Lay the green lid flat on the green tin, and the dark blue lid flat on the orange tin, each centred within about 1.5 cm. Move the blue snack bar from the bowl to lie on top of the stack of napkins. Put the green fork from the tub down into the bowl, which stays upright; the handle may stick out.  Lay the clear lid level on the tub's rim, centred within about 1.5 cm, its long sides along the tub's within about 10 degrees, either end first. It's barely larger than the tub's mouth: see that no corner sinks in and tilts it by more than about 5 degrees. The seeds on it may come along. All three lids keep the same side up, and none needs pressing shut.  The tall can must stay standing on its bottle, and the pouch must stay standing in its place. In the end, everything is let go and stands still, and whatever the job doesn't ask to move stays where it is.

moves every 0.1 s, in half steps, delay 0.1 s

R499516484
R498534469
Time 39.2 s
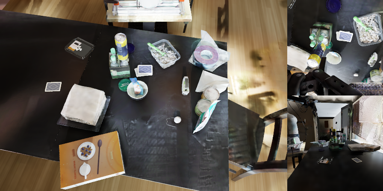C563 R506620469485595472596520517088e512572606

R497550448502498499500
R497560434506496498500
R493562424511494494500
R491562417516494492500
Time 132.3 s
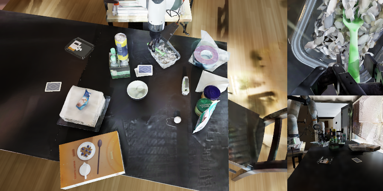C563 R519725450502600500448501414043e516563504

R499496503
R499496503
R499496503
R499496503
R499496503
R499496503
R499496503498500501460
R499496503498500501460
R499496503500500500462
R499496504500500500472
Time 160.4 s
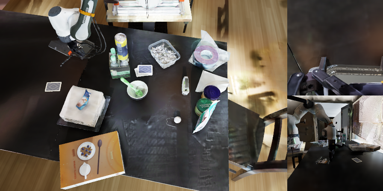C563 R392742448499600502412499547088e472599485

R500498525497506499500
R500498525495508497500
R500498525495508497500
R501498527495508497500
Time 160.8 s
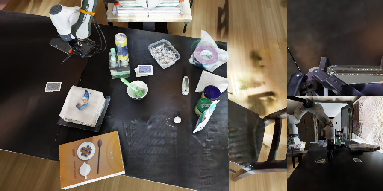C563 R393742452499600502413498549088e472597485

R501498527495508497500
R500498525495506497500
R500498525495506497500
R500498525495506497500
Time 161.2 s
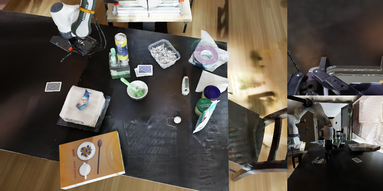C563 R393742457500600503415498552088e472596486

R498498526494506500500
R499498528494506500500
R501498527493506498500
R501498527495506497500
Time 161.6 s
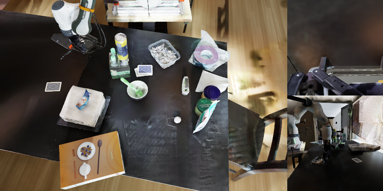C563 R394742461499600503417498555088e472595487

R501498527495506497500
R500498525495504497500
R500498525493504498500
R500498525494504500500
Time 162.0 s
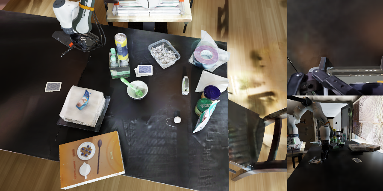C563 R394742465500600503418498557088e472593488

R499498528494506500500
R501498527493506498500
R500498525495504497500
R500498525495504497500
